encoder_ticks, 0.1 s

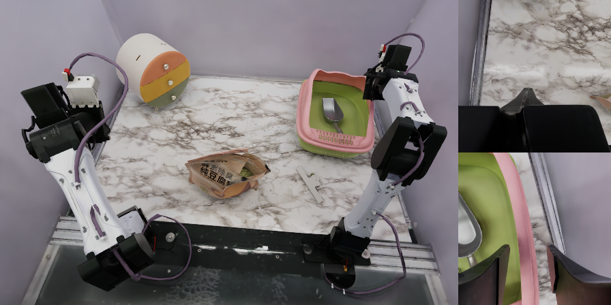R joints -13 114 104 -31 12 -10, 511 -464 187, 66 -37 -65, -25 -93 28, 46. L joints 36 51 70 -59 26 18, 213 386 284, 81 7 -58, 10 -100 2, 0. Camera -184 27 827, 54 3 -84, 7 -100 1
1896,3343,3228,1699,2188,1931,46,2452,2628,2849,1378,2343,2250,0

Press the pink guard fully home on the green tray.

1840,3458,3463,1484,2011,1949,46,2452,2628,2849,1378,2343,2250,0
